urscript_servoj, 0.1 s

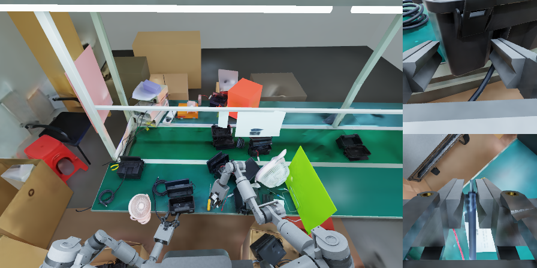R joints 148 -95 -80 -39 14 102 -116, 464 -106 88, -21 24 -95, 71 70 2, 12. L joints 57 79 26 -71 41 84 -137, 440 162 32, 91 -27 -32, -28 -96 0, 53. Camera -114 -7 1389, 69 -2 -73, -4 -100 0
servoj([2.5771, -1.6549, -1.3913, -0.6835, 0.2436, 1.7715, -2.0325]) # right
rq_move(213) # right
servoj([0.9927, 1.3837, 0.4499, -1.2421, 0.7208, 1.4720, -2.3914]) # left
rq_move(71) # left

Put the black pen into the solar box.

servoj([2.5856, -1.6523, -1.3804, -0.7010, 0.2518, 1.8067, -2.0293]) # right
rq_move(255) # right
rq_move(97) # left
